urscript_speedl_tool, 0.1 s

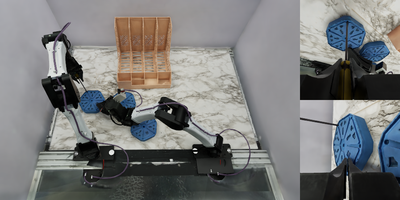R -253 923 474, -63 33 70, 52 85 6, 0. L -344 797 555, 4 100 3, 78 -5 62, 17. Camera 967, 3 88 48, 100 -3 0

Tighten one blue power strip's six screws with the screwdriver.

speedl(in_tool([0.000, 0.000, 0.000, 0.00, 0.00, 0.00]), a=5) # right
rq_move(255) # right
speedl(in_tool([0.005, -0.027, 0.005, 0.02, 0.00, 2.02]), a=5) # left
rq_move(254) # left
